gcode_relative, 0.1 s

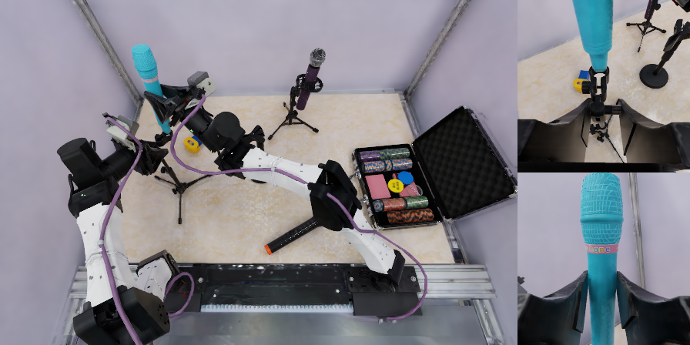R 363 278 416, 50 67 55, 85 -50 -17, 33. L 300 313 275, 84 -49 -25, -50 -86 -1, 38. Camera -109 18 862, 49 3 -87, 0 -100 -4

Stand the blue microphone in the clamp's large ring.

T1 G91 G1 X-0.1 Y0.2 Z-2.2 A0.0 B0.0 C0.0 S0.0
T2 G91 G1 X0.0 Y0.0 Z0.0 A0.0 B0.0 C0.0 S26.1
